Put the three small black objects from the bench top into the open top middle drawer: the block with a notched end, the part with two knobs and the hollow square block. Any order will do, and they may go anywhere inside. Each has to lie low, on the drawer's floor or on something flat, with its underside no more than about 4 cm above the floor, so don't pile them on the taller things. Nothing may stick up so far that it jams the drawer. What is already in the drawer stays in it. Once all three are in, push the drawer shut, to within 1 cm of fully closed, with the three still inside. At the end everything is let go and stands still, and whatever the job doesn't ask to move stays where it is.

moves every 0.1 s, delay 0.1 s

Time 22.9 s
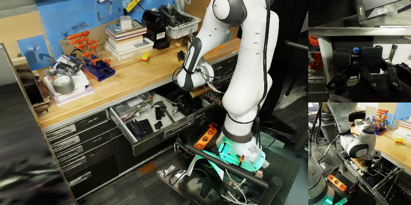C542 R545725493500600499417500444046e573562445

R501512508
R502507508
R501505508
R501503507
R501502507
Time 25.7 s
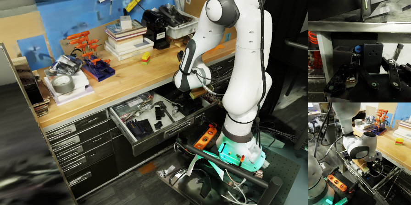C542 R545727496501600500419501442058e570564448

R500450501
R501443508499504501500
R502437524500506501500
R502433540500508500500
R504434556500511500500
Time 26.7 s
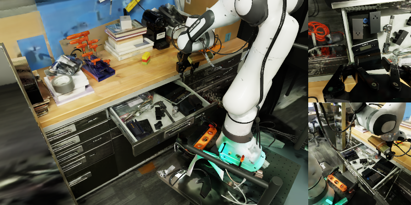C542 R542689524496600501411497455063e588558436

R503490589498516496500
R503498592498516495500
R503503594498515495500
R503506595497514495500
R504506596497513496505
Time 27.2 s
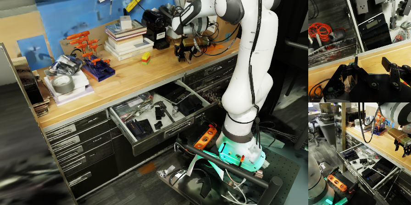C542 R541682553496600502404497472064e576564450

R504506597497512496505
R504506589498509496505
R503507581498507496500
R503508562498505497500
R503508547497504497500
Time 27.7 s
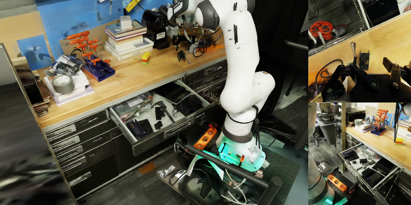C542 R540682582498600502401498483069e564577469

R504507529497503498500
R505505518498503498500
R505503510498503498500
R506503506498503499500
R507502504498503499500
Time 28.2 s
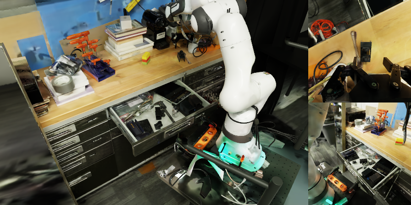C542 R539683591499600501401499484070e562585476

R508503503498503499500
R507503503499503499500
R505503503
R502502501
hold
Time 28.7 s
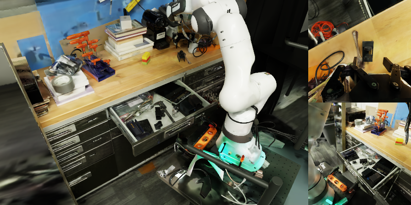C542 R541684592499600500401499486070e562586477

hold
hold
R502499499
R502499499
R502499499
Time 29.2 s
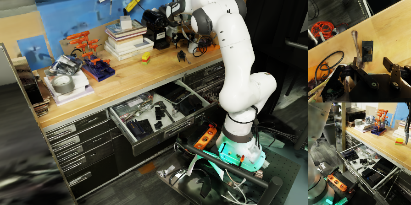C542 R540684592499600500401499487070e562586478

hold
hold
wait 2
R499506499500499500500
R498512499500498500500
R498527499
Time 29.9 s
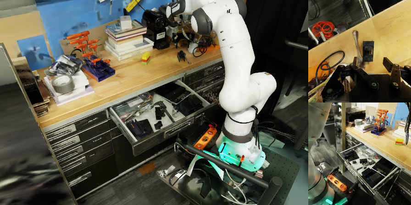C542 R541684592500600500401500486070e562587478

R498541499500497500500
R499543500500497500500
R500540501
R501529502501498501500
R501520503502498502500
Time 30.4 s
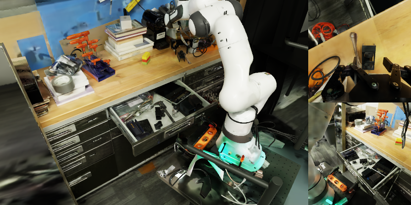C542 R540695591502600498401502485070e560590480

R501512503502498502500
R501508502502498503500
R500506501501498503460
R500506501501498503460
R500506501501498503460
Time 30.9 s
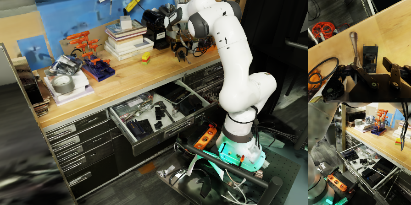C542 R540698591503600498401502485063e560592481

R500506501501498503460
R500506501501498503460
R499504500501499502461
R499499499501500502462
R499494498500500501462
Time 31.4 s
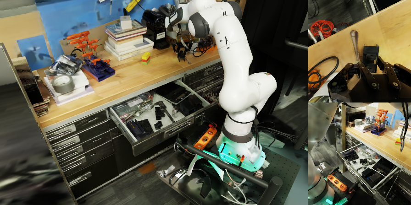C542 R540699592501600499401501484039e560592481

R499482496
R500470496
R500466495
R500465494
R502473493
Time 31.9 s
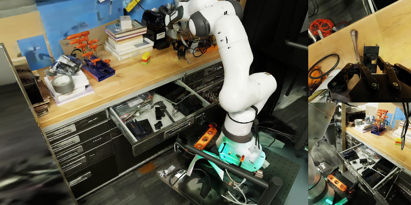C542 R540694593500600501401500484039e561590480

R503482493
R504489493
R504492493
R504493495
R503494496
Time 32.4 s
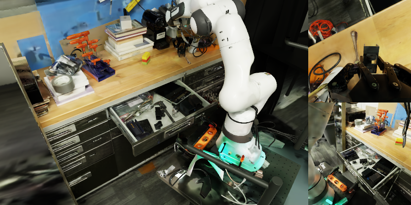C542 R540690592499600500401499484039e562588479

R502496498
R501498499
hold
hold
hold
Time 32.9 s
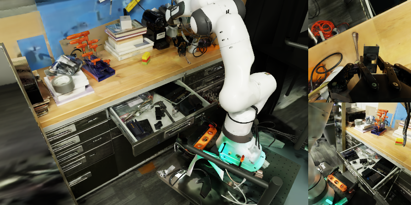C542 R540688591500600499401500483039e562587478

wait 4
R498500494
R496500488
R492500470501499500490
R489499455501498501490
R485498435501496501490
R483496420501495501490
